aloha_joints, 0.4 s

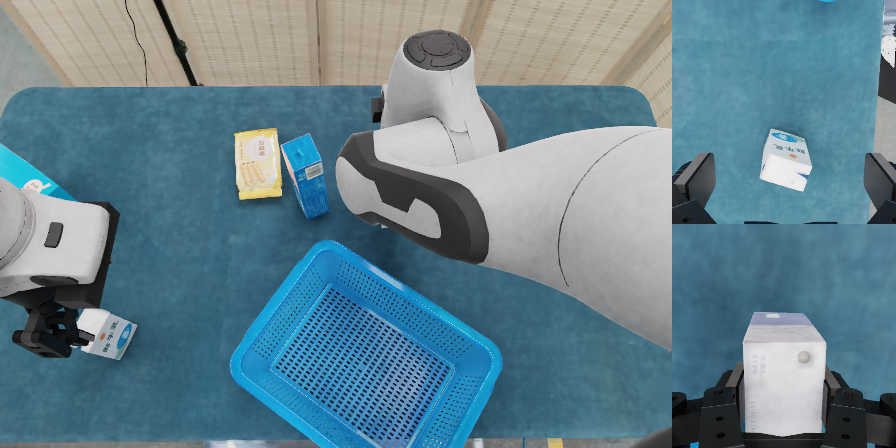R joints -1 15 14 -125 -5 139 -34, 546 -129 133, 0 0 -100, 8 -100 0, 38. L joints -1 -40 1 -153 1 111 46, 329 256 303, -3 0 -100, -100 1 3, 85. Camera 199 -22 824, 39 -1 -92, -1 -100 0
[-0.009, -0.695, 0.020, -2.666, 0.014, 1.943, 0.805, 1.00, -0.024, 0.254, 0.240, -2.180, -0.088, 2.421, -0.589, 0.45]

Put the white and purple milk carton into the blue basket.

[-0.009, -0.695, 0.020, -2.666, 0.014, 1.943, 0.805, 1.00, -0.026, 0.222, 0.247, -2.186, -0.077, 2.399, -0.595, 0.33]
